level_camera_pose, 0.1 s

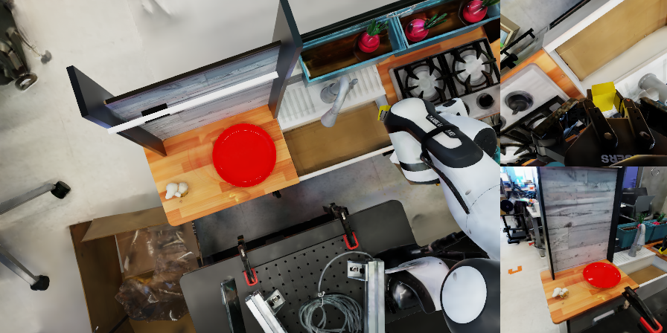R 385 1073 188, -20 92 33, -95 -26 16, 38. Camera 1248, 0 100 5, 100 0 0
R596768297480592533405474516038

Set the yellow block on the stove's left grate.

R611762307488593536414473542000
